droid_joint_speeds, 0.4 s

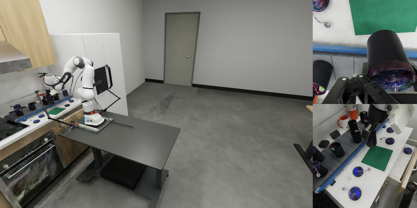R joints 71 -21 -66 -146 -52 154 42, 518 72 330, 41 0 -91, -7 100 -3, 62. Camera -1264 1089 1081, 33 -83 -45, -93 -37 0

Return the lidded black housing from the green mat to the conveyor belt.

[1.32, 0.29, -1.06, 0.81, 0.71, -0.27, -0.68, 0.73]
